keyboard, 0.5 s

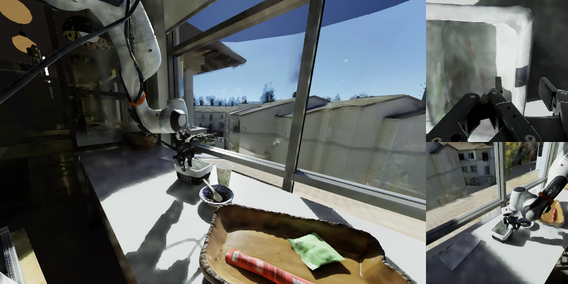R -133 294 674, 10 98 15, -49 18 -85, 48. Camera 388, 0 22 97, 100 -2 0

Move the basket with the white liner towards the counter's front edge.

> f27
